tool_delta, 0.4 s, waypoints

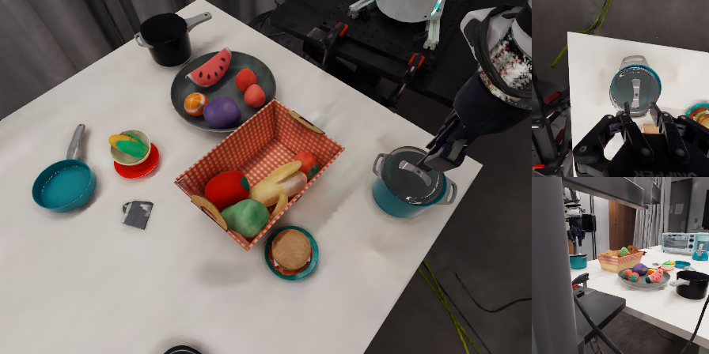R 265 398 240, -3 100 4, -56 1 -83, 40. Camera 550, 0 89 45, 100 0 0

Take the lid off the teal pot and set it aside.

R512508542509487504499
